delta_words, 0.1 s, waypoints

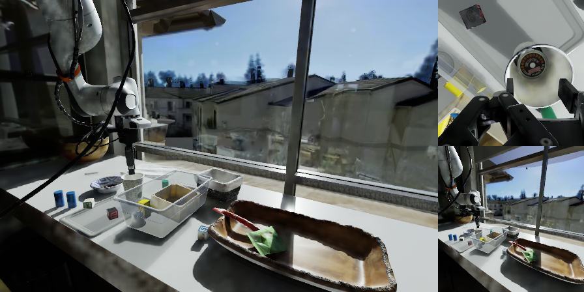R -338 289 808, 1 100 1, -34 -1 94, 55. Camera 435, 0 22 97, 100 -2 0

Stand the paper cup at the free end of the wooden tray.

R left 25 up 30 near 15 tipaway 3 tipright 12 open 34
